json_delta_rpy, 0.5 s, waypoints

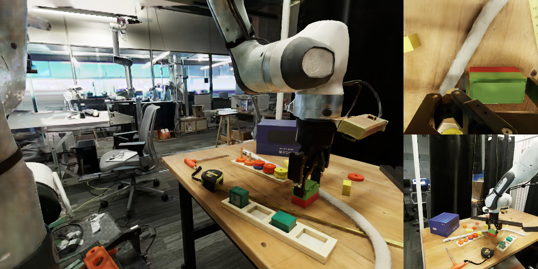R 516 -145 30, -2 0 -100, -100 6 2, 70. Camera 61 -307 261, 64 74 -21, 75 -66 -3

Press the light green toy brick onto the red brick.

{"arm": {"position": {"x": 0.5, "y": 0.4, "z": 1.7}, "rotation": {"roll": -0.1, "pitch": -0.8, "yaw": -0.3}, "grip": 0.96}}
